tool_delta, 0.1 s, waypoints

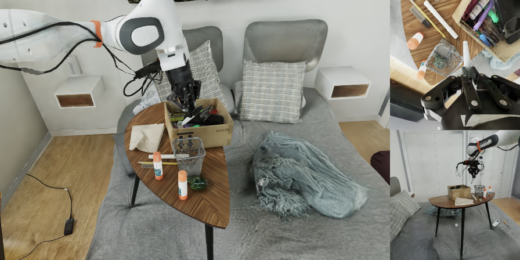R -13 446 726, 25 97 -8, 66 -10 74, 15. Camera 652, 0 58 82, 100 0 0

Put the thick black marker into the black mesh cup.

R462470505500484481488
